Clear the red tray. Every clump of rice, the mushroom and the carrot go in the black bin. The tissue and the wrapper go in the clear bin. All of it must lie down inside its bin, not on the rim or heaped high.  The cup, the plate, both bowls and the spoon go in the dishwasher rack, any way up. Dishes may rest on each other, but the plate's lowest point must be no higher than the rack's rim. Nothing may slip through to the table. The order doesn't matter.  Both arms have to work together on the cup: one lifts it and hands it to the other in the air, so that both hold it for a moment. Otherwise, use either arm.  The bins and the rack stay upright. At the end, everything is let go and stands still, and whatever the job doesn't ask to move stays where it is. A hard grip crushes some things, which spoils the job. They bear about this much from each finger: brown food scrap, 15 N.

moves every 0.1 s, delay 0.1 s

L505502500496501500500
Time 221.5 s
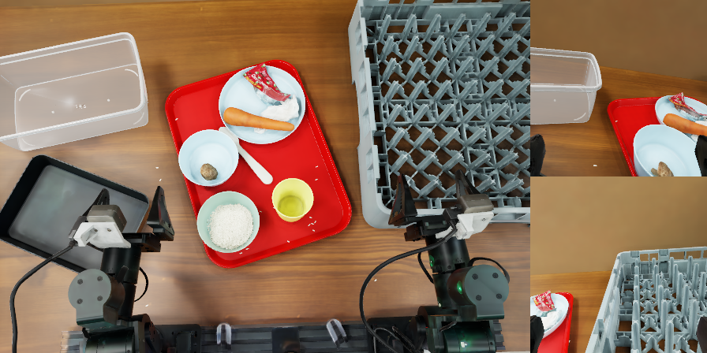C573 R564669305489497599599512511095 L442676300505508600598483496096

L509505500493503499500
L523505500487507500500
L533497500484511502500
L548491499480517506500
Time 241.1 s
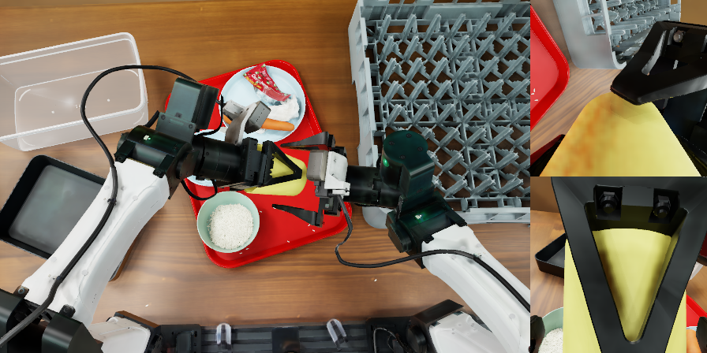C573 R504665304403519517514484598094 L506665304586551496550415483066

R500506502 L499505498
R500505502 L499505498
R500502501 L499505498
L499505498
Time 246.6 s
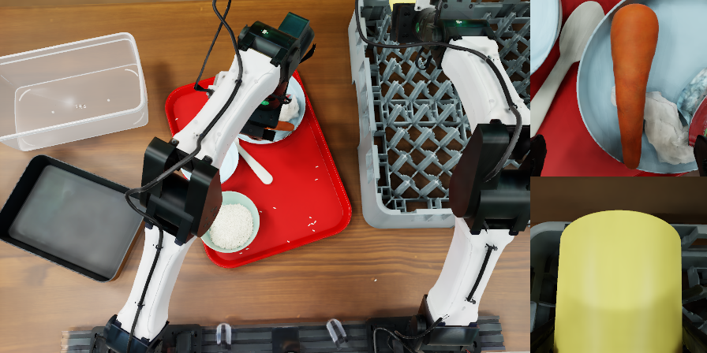C573 R571687393499571571600501501066 L495699345489599508523495597094

R498508499 L494492509505497504500
R498508499 L494494508504498504500
R498508499 L494494507504498504500
R498508499 L494495506504498504500
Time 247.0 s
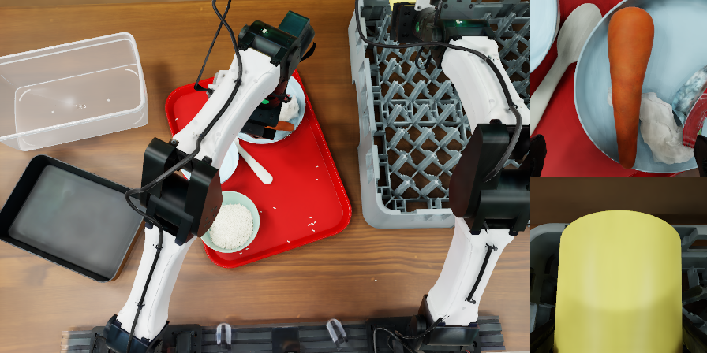C573 R571687393499571571600501501066 L495698346489599509522494597094

R498508499 L494495506504498504500
R499509498 L494495506504498504500
R499509498 L494495505503498504500
R499509498 L493495505503498504500
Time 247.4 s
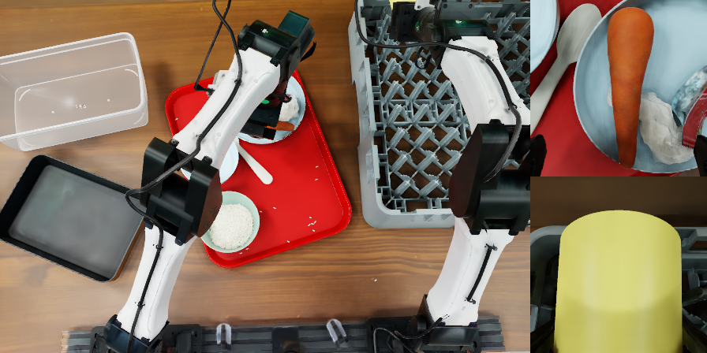C573 R571687394499570571600502500066 L495698346489599509522494597094

R499509498 L494495506504498504500
R499509498 L494495506504498504500
R499509498 L494495506503498504500
R499508498 L494495505503498504500
R499506498 L494495506504498504500
R500505498 L494495506504498504500
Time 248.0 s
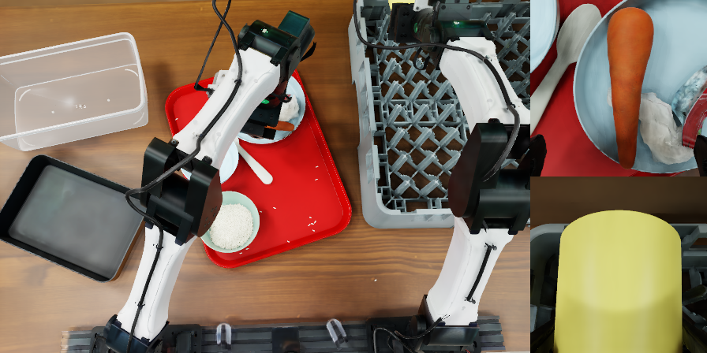C573 R571688393499570571600502499066 L495698346488599509522494597094

R500504498 L494495506504498504500
R500503499 L494495505503498504500
R500502499 L494495505503498504500
R500502499 L494495506504498504500
R500502499 L494495506504498504500
R500502499 L494495506503498504500
R500502499 L494495505503498504500
R500502499 L494495506504498504500
L494495506504498504500
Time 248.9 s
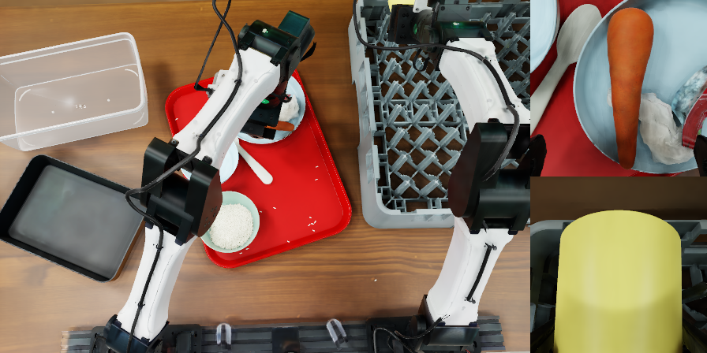C573 R571689393499571570600502499066 L495698346488599509522494597094

L494495506503498504500
L494495505503498504500
L493489508506499502460
L492484510509499501460
L488495511508500502477
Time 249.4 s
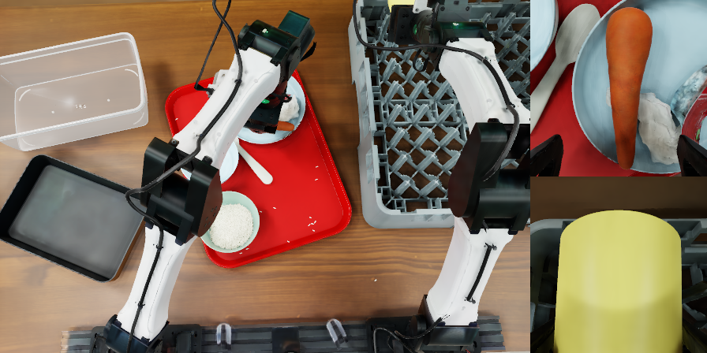C573 R571689393499571570600502499066 L495699347489599510522493597064

L484501511507500502495
L481509509505501503500
L477517508503500504500
L478522504501499505500
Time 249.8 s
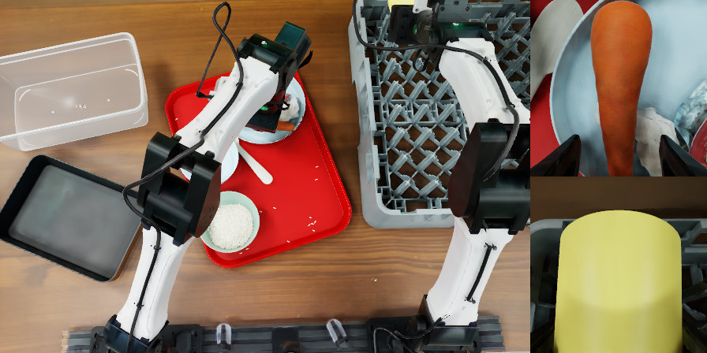C573 R571689393499571570600502499066 L494708348490599511523491597051

L480525501499499506500
L483518500499499506500
L485514500499499506500
L488506504501499505500
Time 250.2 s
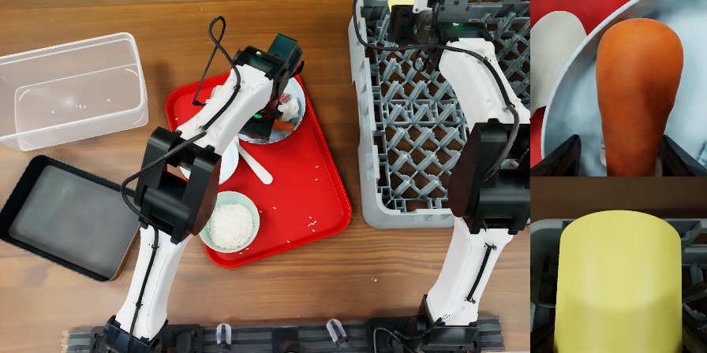C573 R571689393499571570600502499066 L492715347489599510523493597051

L490500509502499504500
L490499508502499504500
L490498508503499504500
L490497509503499504500
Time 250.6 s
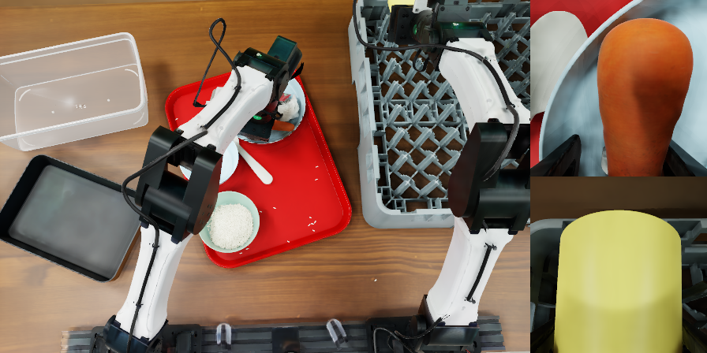C573 R571689393499571570600502499066 L492716347488599509524494597051

L490498508503499504500
L490497509503499504500
L490498508503499504500
L490497508503499504500
L490498508502499504500
L490498508502499504500
L490498509503499504500
L490497509503499504500
L490498508503499504500
L490497508503498504500
L490497508503498504500
L490498508503498504500
L490498508503498504500
L490497508503498504500
L490498508503498504500
L490498508503498504500
L490498508503498504500
L490497508503498504500
L490497508503498504500
L490498508502499504500
L491498507502499503500
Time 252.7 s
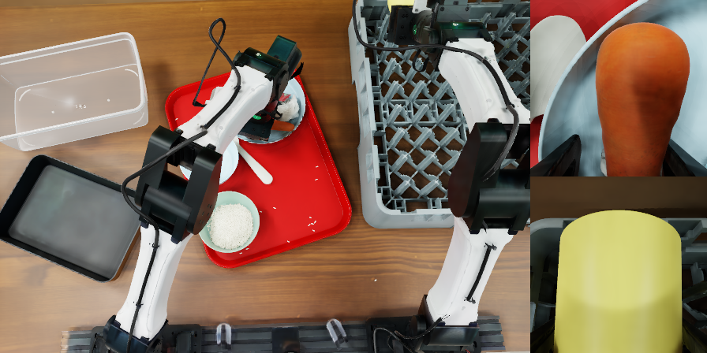C573 R571689393499571570600502499066 L491716348488599510524493597051

L493498507502499503500
L493498507502499503500
L492497508502499503500
L490497509502499503500
L489496512502499503500
L487495514503499503500
L489496512502499503500
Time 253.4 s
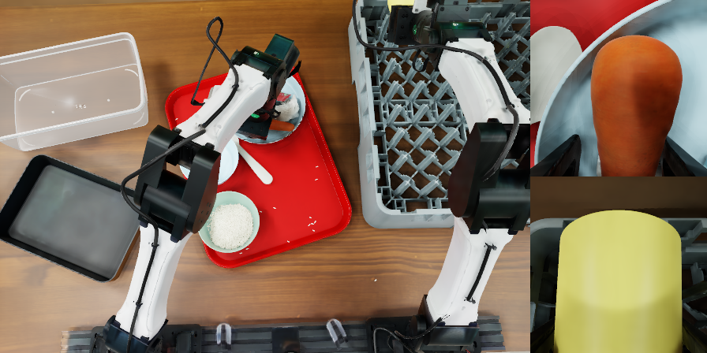C573 R571689393499571570600502499066 L490716349488599510523493597051

L491496509502500503500
L494496508502500503500
L494496506502500503500
L494496506502500503500
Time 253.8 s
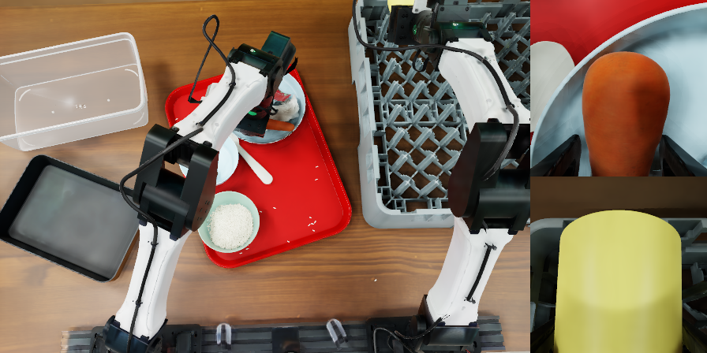C573 R571689393499571570600502499066 L489716350488599510523493597051

L494496506502500503500
L494496506502500503500
L494496506502500503500
L494496506502500503500
L495496506502499502500
L496497504
L497499502
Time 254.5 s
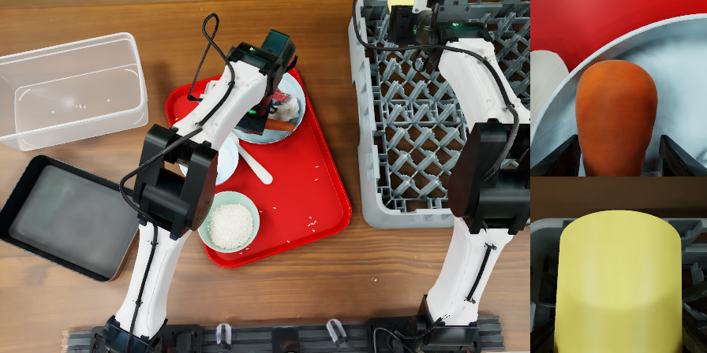C573 R571689393499571570600502499066 L488715351486598512523491597051

hold
hold
hold
R500500500500500500518 L500499500500500500460
R500500500500500500518 L500499500500500500460
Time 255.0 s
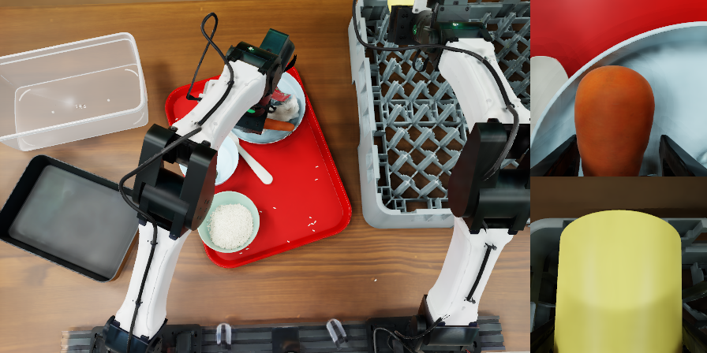C573 R571689393499571570600502499068 L487715351485598512523492597034

R500497499500500500516 L500500500500500500466
R500494499501500500500 L500500500500500500466
R500484495502500499500 L501496501501500500466
R500475490503500499500 L501492502
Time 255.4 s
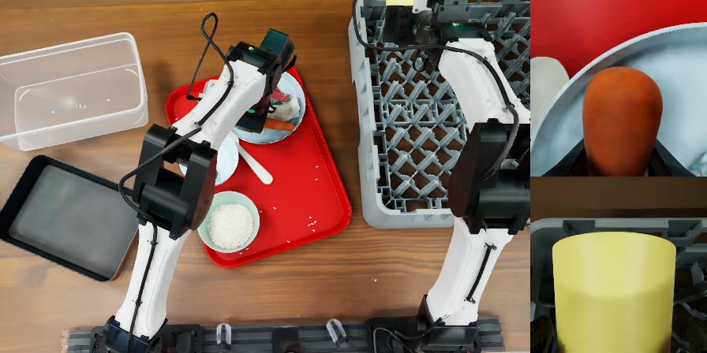C573 R571689393499571570600502499083 L487715351485598512523492597035

R499469485 L502478504505500498490
R499460483504499500500 L504465508508500496490
R499451482505499500500 L503453506509500495490
R499450479505499500500 L503440507511500494490
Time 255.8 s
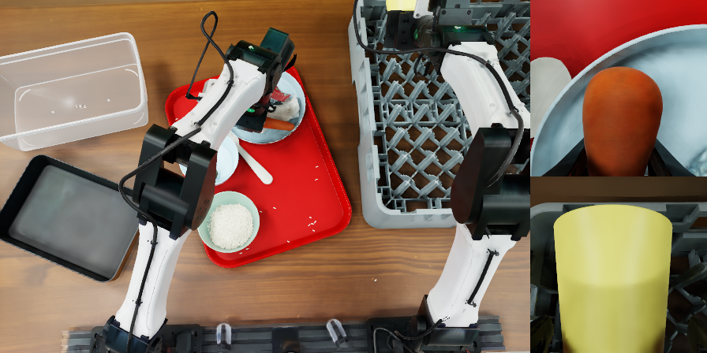C573 R571686388500573569600501499083 L487714351485598512523492597035

R499454474504499500500 L499423504512501494490
R499458470503498500500 L495414502512502494490
R498464464501497500500 L483420496510504495490
R496468459500496499500 L473430491509504496490
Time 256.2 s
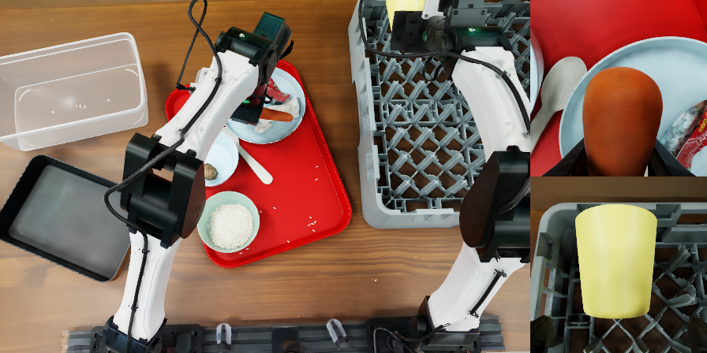C573 R571678379500574567600501499083 L485697351488598518524486596035

R495473453499495499500 L457449481506505498490
R495475450499494499500 L447469470502506500490
R495478448498493499500 L439485461500507500490
R494479448498492500500 L437492456499508500490
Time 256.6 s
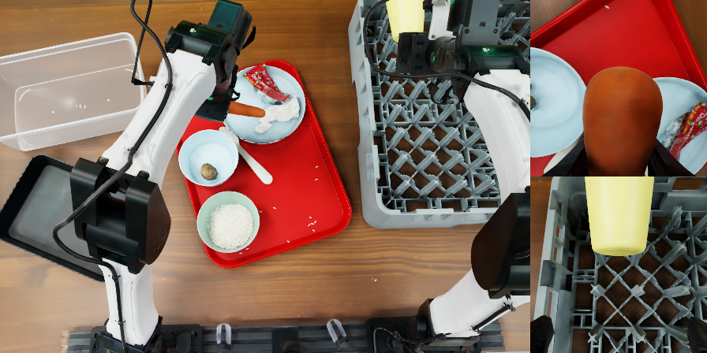C573 R570675362499579562600500501083 L467687344487597520525484595035

R494480449498492501500 L436493452499509500490
R494481449498492501500 L437492452499509500490
R494482453499493501500 L437492453500510500490
R494483456500493501500 L438495454500510499490
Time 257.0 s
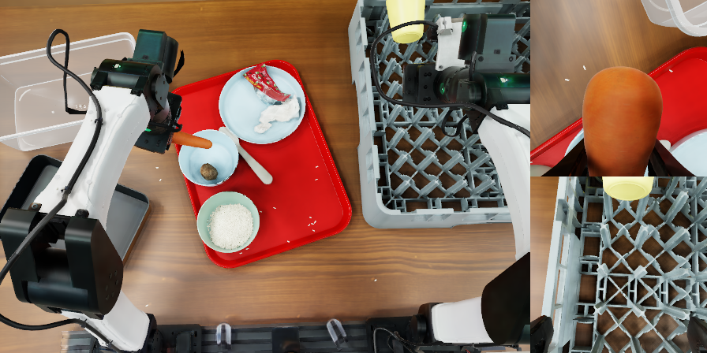C573 R570672345497583556600500506083 L443687328486598516528489595035

R495484465502494501500 L440496455500511499490
R496486473502495501500 L442498457501511500490
R496490488502495501500 L451506464501511500490
R497494498501496501500 L458514470501510500490
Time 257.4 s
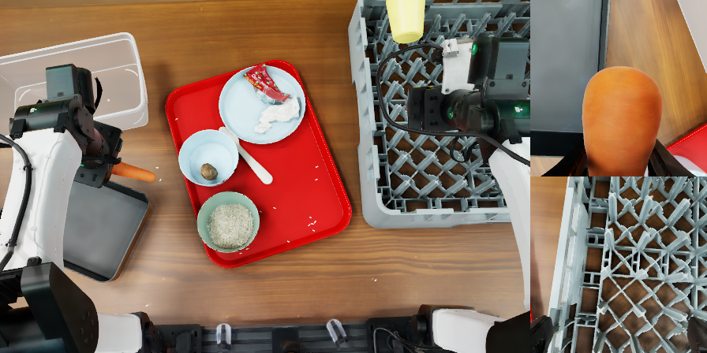C573 R569669336495583555600500508083 L420688314486598515530490595035

R497496501501496501500 L472530477500509499490
R497496501501497501500 L482541481499508499490
R497496501501497502500 L494546485499507498490
R497495501501497502500 L499549486499506498490
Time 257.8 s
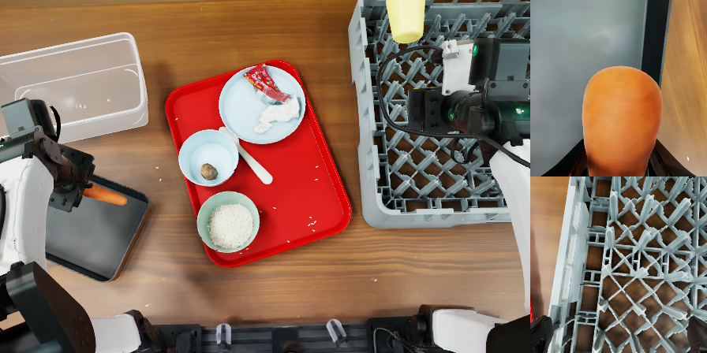C573 R569669336495583555600500509083 L409699309485598516534490594035

R497495501501497502500 L505548486497504497490
R498495501501497501500 L509543485496503496490
R498495501501497501500 L510532486497502496490
R498495501502497501500 L510524486497502496490
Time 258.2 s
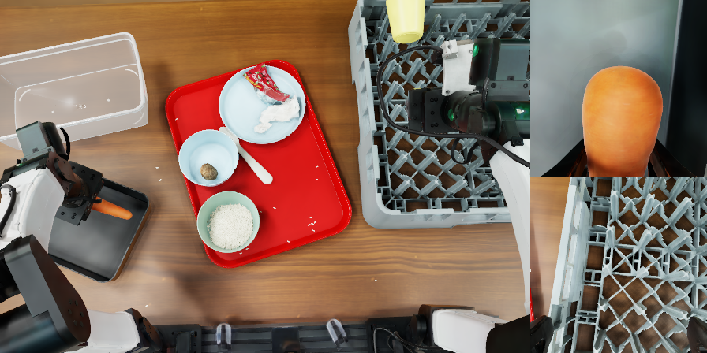C573 R569669336495584555600500509083 L409713306487598513536493593035

R498495501502497501500 L507511494500501497490
R498495501501497501500 L504502502502501498490
R498495501501497501500 L503499503503501498490
R498495501502497501500 L503499502503501498490
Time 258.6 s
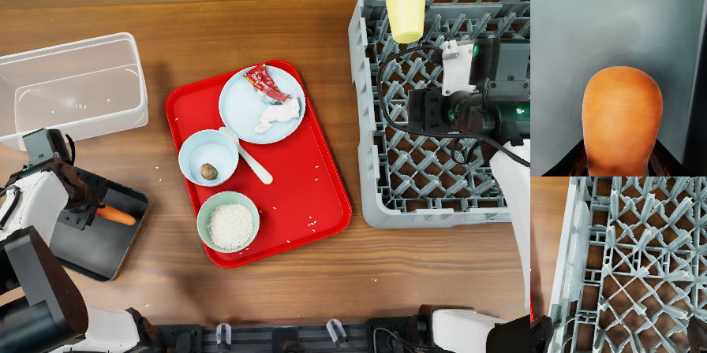C573 R569669336495584555600500509083 L409715305487599511536494593035

R498495502502497501500 L503499503503501499490
R498495501502497501500 L504499503
R498495501502497502500 L504499502
R498495501502498502500 L504499502
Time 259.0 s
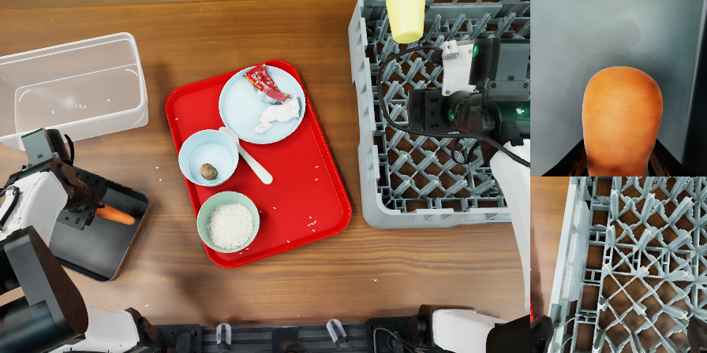C573 R569669336495584555600500509083 L409715305487598512536493593035

R497495501502497501500 L504499502
R497495501502497501500 L504499502
R497495501502497501500 L504499502
R497495501501497501500 L504499502
R497495501501497501500 L505499501
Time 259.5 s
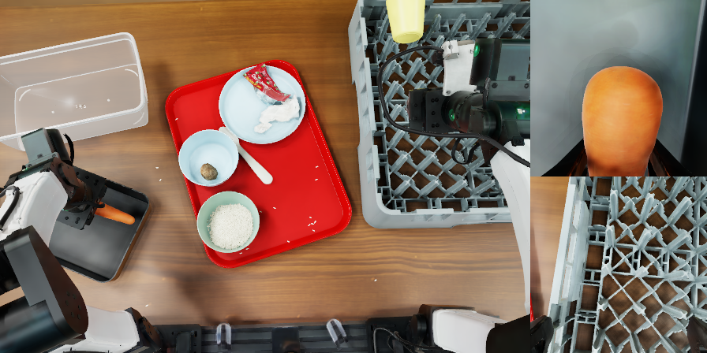C573 R569669336495584555600500509083 L409715305487598513536492593035

R497495502502497501500 L505500499
R497495502502497501500 L503500498
R497495501502497501500 L503499498
R497495501502497501500 L503499498
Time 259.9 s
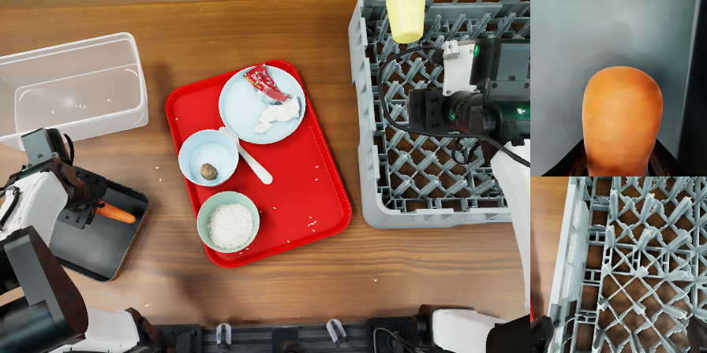C573 R569669336495584555600500509083 L409715306488598513537492593035

R497495501502497501500 L503499498
R497495501501497501500 L503499498
R497495501502497501500 L503499498
R497495502502498501500 L502499498
R497495501 L502499498
R498495501 L502499498
R498495501 L501498499
R497495501 L501498499
R498495501 L501498500
R498495501 L501498499
R498495501 L501498500501500500514
R498495501 L502498500501500500513
R497495501 L502498500501500500511
